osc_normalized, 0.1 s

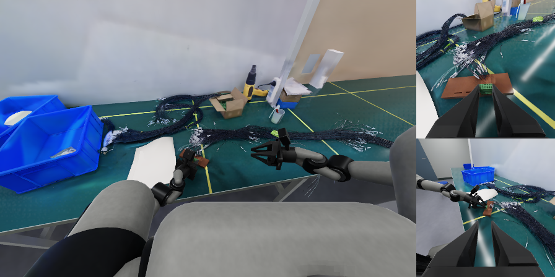R 381 -119 186, 26 94 -22, 96 -26 0, 25. L 443 123 38, 82 -41 -39, -49 -87 -11, 24. Base. Camera 63 58 592, 69 0 -72, 0 -100 0

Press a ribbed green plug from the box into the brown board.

[0.000, 0.000, 0.000, 0.000, 0.000, 0.000, 0.43, -0.003, 0.008, -0.006, -0.038, -0.013, 0.000, 1.00, 0.000, 0.000, 0.000]
